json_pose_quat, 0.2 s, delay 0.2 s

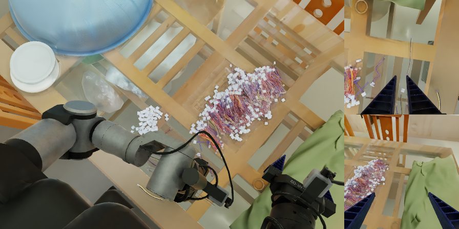R 446 -216 230, 83 13 -55, 17 -99 2, 103. L 253 -54 70, 9 -32 -94, -99 -17 -4, 21. Camera 200 -2 996, 17 15 -97, 67 -74 0
{"right": {"position": [0.446, -0.216, 0.230], "rotation": [0.029, -0.875, -0.079, -0.476], "gripper": 0.103}, "left": {"position": [0.253, -0.054, 0.070], "rotation": [0.092, 0.750, -0.639, 0.140], "gripper": 0.021}}

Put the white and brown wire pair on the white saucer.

{"left": {"position": [0.240, -0.066, 0.056], "rotation": [0.095, 0.737, -0.659, 0.115], "gripper": 0.020}}
